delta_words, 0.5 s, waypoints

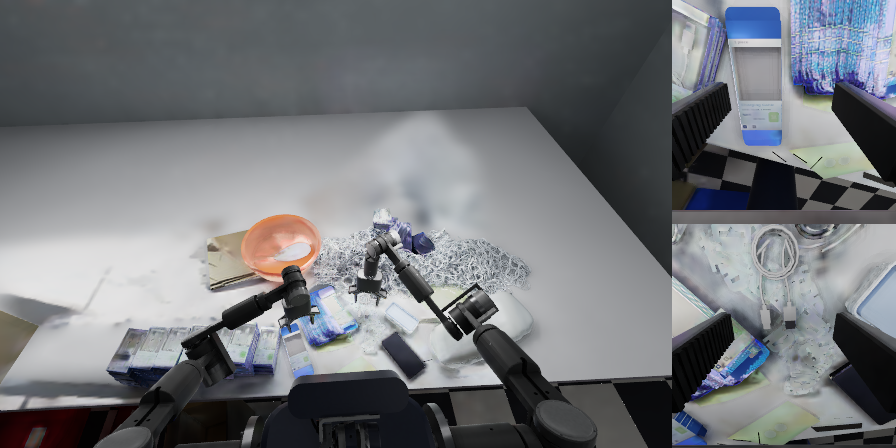R 110 1193 671, -1 100 0, 99 1 -17, 74. L -133 1149 550, 0 100 0, 93 0 38, 75. Camera 1280, -1 74 67, 100 1 0

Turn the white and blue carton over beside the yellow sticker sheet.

R left 2 up 1 near 1 tipaway 0 L left 4 down 73 near 31 tipaway 1 cw 1 tipright 1 close 1
